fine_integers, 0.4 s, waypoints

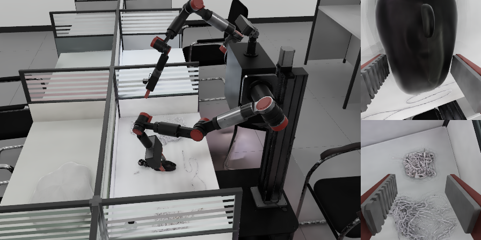R 495 -216 246, 40 -10 -91, -26 -97 -1, 46. L 438 138 30, -38 -20 -90, -15 -95 28, 59. Camera 500 1558 1275, -9 -82 -56, -99 11 0
49543,-21575,24641,30039,-4004,6425,4576,43790,13773,2998,28297,-2902,-5353,5889

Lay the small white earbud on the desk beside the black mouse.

49563,-21594,24630,30033,-4015,6417,4627,44131,13986,3901,28297,-2900,-5355,7000
